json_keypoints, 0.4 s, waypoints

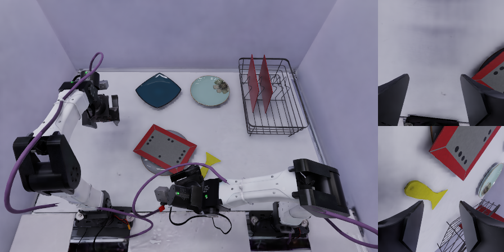R 139 1 84, 62 30 -73, 67 28 69, 50. L 319 341 129, 32 7 -94, 19 -98 -1, 74. Camera -129 14 855, 52 1 -85, 3 -100 1
{"right": {"points": [64.1, -34.7, 171.1, 115.1, -8.7, 60.0, 162.0, 11.0, 108.2]}, "left": {"points": [280.4, 332.8, 242.3, 327.9, 294.9, 128.6, 310.1, 387.5, 129.3]}}

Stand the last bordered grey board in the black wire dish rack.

{"right": {"points": [33.3, 10.1, 141.6, 119.6, 66.3, 70.7, 138.3, 77.8, 137.5]}, "left": {"points": [280.4, 331.6, 242.3, 327.7, 292.6, 128.6, 310.2, 386.3, 129.1]}}
